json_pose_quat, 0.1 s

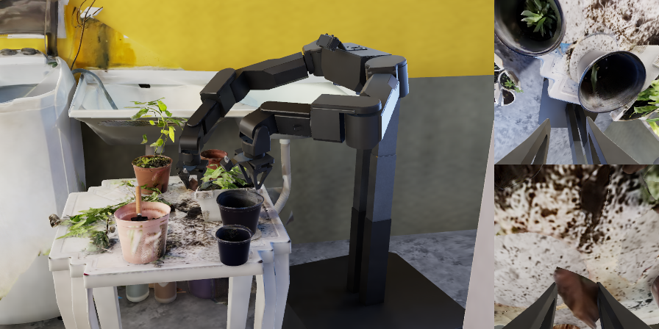R 518 -146 37, -5 -10 -99, 86 -50 0, 41. L 449 267 197, -5 -17 -98, 28 -95 14, 38. Camera 978 1692 805, -32 -88 -34, -94 34 0
{"right": {"position": [0.518, -0.146, 0.037], "rotation": [0.029, 0.866, 0.498, -0.047], "gripper": 0.041}, "left": {"position": [0.449, 0.267, 0.197], "rotation": [0.079, 0.986, 0.140, -0.038], "gripper": 0.038}}

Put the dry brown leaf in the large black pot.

{"right": {"position": [0.518, -0.151, 0.039], "rotation": [0.026, 0.871, 0.488, -0.048], "gripper": 0.034}, "left": {"rotation": [0.080, 0.986, 0.140, -0.039], "gripper": 0.040}}
